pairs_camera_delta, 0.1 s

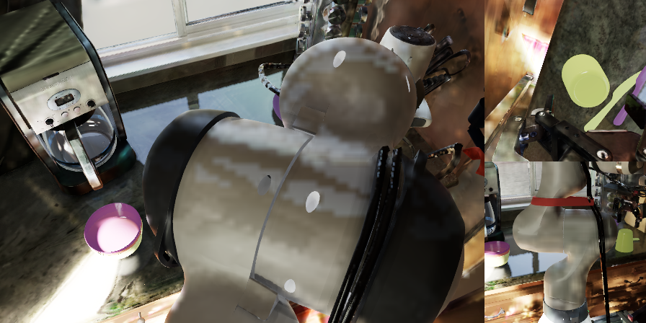R 256 15 856, -1 61 79, -67 -59 45, 88. Camera 1007, 0 -60 -80

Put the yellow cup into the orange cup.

position x=-3 y=+15 z=+23 rotation rx=+0.9 ry=+0.0 rz=-0.9
